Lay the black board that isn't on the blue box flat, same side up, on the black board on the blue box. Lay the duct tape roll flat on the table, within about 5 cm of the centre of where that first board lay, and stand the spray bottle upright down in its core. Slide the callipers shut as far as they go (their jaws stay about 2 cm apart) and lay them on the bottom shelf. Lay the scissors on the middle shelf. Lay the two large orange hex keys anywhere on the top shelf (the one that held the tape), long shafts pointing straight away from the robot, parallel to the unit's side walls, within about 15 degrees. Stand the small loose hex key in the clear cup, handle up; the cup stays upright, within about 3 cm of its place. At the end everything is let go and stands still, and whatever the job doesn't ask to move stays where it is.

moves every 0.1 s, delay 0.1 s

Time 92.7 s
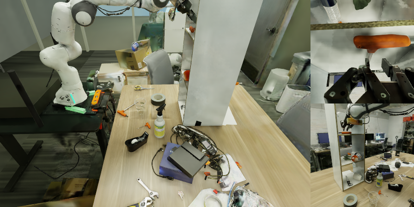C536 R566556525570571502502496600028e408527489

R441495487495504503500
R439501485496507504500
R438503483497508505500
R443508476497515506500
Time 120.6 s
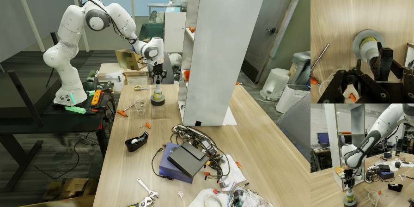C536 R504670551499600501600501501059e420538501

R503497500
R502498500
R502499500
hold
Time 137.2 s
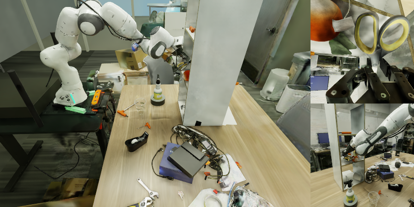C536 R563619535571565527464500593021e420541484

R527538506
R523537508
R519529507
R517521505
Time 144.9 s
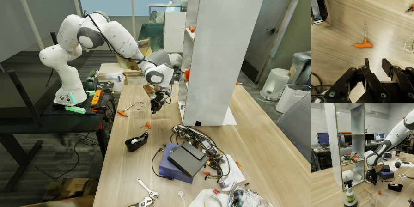C536 R495691481472595489461499592030e424551472

R496504491497499504500
R496503491497499504500
R496503491497499504500
R496503491497499504500
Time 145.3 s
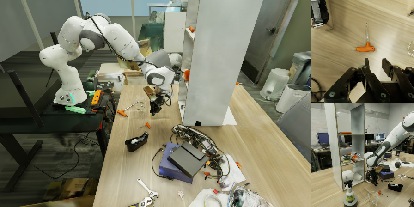C536 R494694479468594487461499592030e425554472

R498501494498499503500
R499499495
R500497497
R500496497
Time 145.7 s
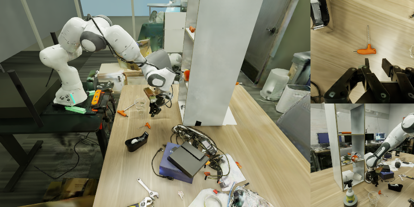C536 R493695478466593487461499592030e426555472

R500495497
R500495497
R500496498
R500497498
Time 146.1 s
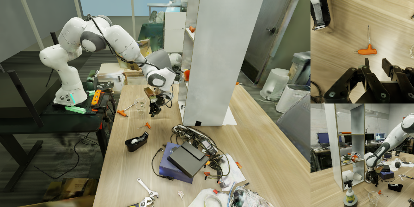C536 R493695478465593486460499592030e426555472

R500498499
R499498499
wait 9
R489510497
R479521493
R472529491
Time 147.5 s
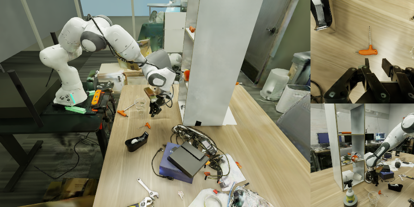C536 R492696476464592484460500591030e426555472

R470534492
R471535494
R476532496
R480529498
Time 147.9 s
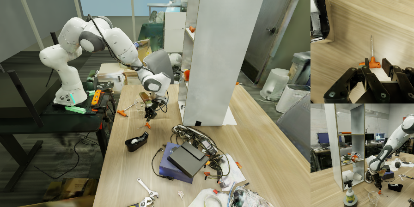C536 R484703473464592483458500591030e426556471

R487523501501501498500
R494522504501502498500
R500521506501502497500
R503521506501502497500
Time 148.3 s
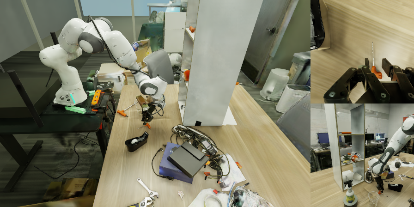C536 R479708471464592483458500591030e426557469

R504521506501502497500
R504518505501502498500
R505518506501502498500
R508518505
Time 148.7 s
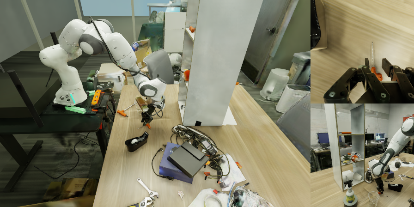C536 R478710471464592484458500591030e427559469

R509519505501502498500
R509518505500502498500
R509517505
R508515505
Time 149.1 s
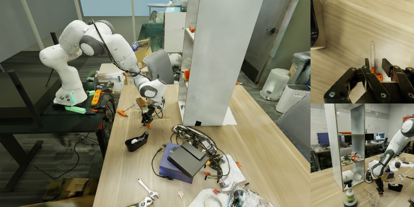C536 R478712472464592484458499591030e427560469

R508513505500502498500
R507512504500502498500
R507511504500502498500
R506510503
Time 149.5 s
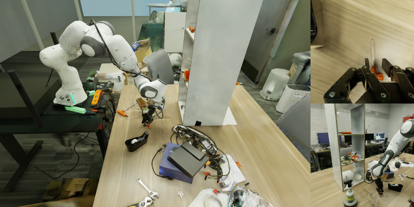C536 R479713472464592484458500591030e428561469

R504508503
R502505501
hold
hold
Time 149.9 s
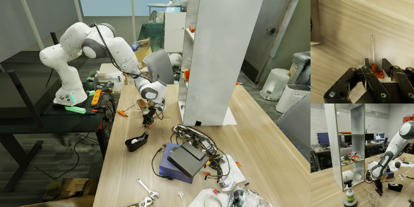C536 R480716473465592484460500591030e429564469

R500497500
R500497500
R499497500
R499497500
R499497500
R499497500
R499497500
R499497500
R499497500
R498497500
R498498501
R498498501
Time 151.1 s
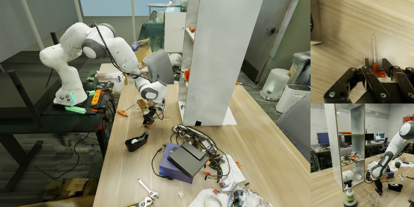C536 R481716473465592484460500592030e429564469

R497499501
R497499501
R497499501
R498499501
hold
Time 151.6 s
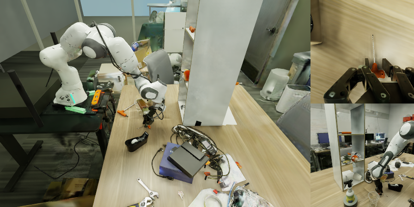C536 R481716473465592484460500591030e429563469

hold
hold
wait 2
R500500500501500500470
R500501500501500500470
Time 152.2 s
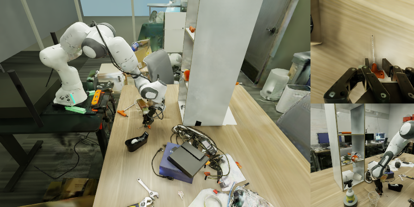C536 R480715473465592484459500591026e429563469

R500501500501500500473
R500501500501500500482
R500501500501500500489
R500501500501500500489
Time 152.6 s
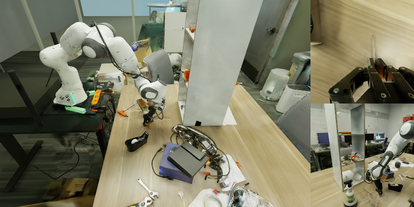C536 R480715473465592484459500591010e429563469

R500501500501500500489
hold
hold
hold
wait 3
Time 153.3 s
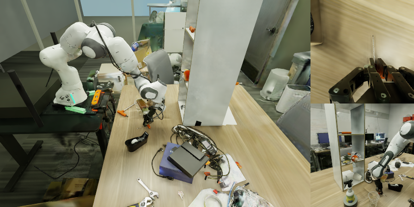C536 R480715473465592485459500591010e428562469

R499477502500499500490
R498452503500498500490
R489436509499490500490
R479425513498483501490
R469427517497477501490
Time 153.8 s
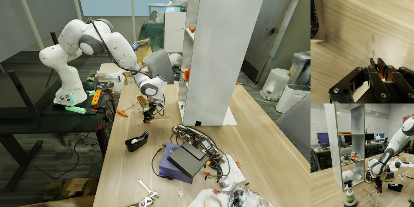C536 R481707475467593485455498589010e425556469

R463432518497473501490
R463437515497471501490
R465440512497471500490
R470443508499471498490
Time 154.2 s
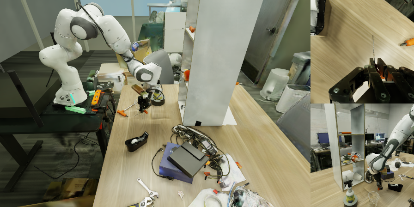C536 R472687484471593477431497573010e415538475

R474445505500471497490
R481450501503471495490
R487453499505472494490
R494461496508474493490
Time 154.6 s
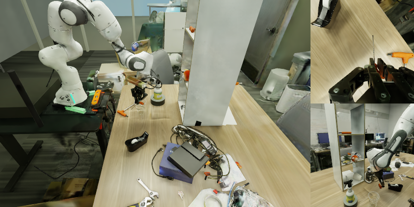C536 R467675487479594473415496553010e404527480

R500467494511476493490
R504475497514478494490
R506482501516478495490
R507487507517479497490
